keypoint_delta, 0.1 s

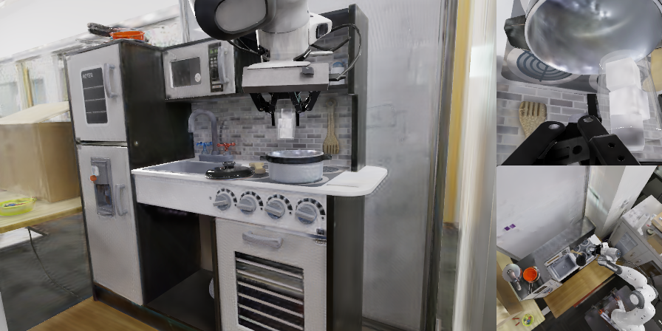R 80 11 661, 10 74 66, -98 -3 18, 47. Camera 145, -1 16 99, 100 4 0

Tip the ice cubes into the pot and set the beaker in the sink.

R520511499462488518541492502
